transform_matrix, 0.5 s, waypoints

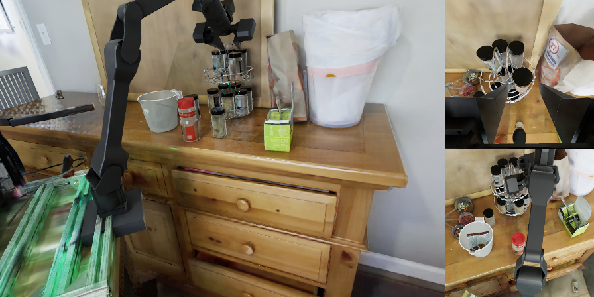R 435 230 255, 48 51 -71, 73 -69 0, 53. Camera 134 -593 347, 25 85 -46, 94 -32 -9
matrix: 0.493 0.725 0.481 0.435 0.516 -0.689 0.510 0.230 0.701 -0.004 -0.714 0.255; gripper: 0.053

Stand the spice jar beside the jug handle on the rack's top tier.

matrix: 0.840 0.307 0.448 0.332 0.212 -0.945 0.250 0.304 0.500 -0.115 -0.858 0.219
